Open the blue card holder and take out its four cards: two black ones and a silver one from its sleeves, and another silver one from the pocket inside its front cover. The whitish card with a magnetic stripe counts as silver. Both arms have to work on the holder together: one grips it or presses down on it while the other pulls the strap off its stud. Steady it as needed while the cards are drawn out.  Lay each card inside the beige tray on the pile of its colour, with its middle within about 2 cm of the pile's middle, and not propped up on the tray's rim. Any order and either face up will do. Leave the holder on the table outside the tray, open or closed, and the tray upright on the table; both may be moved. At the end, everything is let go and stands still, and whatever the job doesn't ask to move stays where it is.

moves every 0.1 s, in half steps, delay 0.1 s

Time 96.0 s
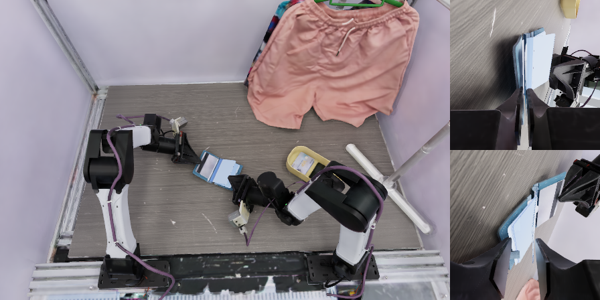C560 R501720344417546533458411519031 L476719363592539503539409487005

R486460499507496510500
R486460499507496510500
R484460501507496510500
R484460501507496510500
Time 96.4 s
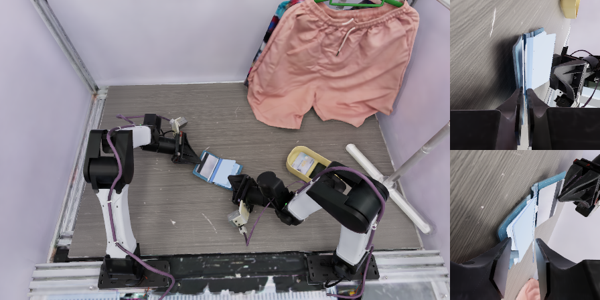C560 R501720344418546533458411519031 L476718363592539503539409487005

R486464499507496510500
R486470499507496508500
R490482500505496506500
R496494499
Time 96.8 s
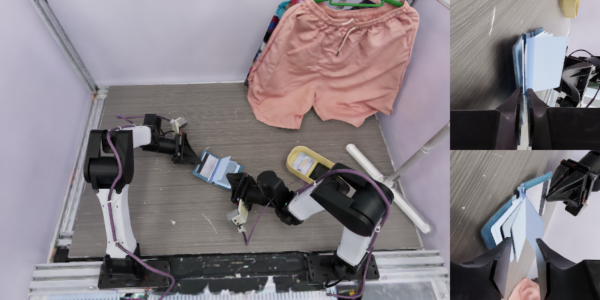C560 R499715344416542534461409516031 L477718363592539502539409488005

R503504500
R506510499
R508512499 L499500504
R508514499 L499500504
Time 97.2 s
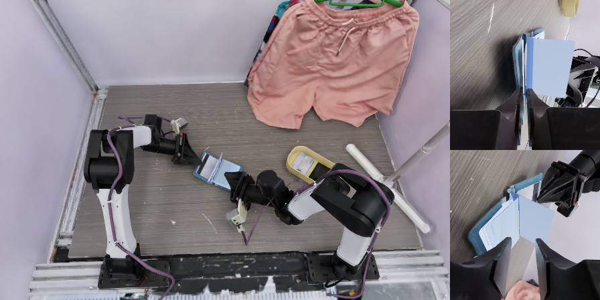C560 R498713344414539533464408514031 L477718362592539502539408489005

R508514499 L499500504
R508514499 L499500504
R508514499 L499500504
R507512498 L499500504
R505512496 L499500504
R507520498 L499500504
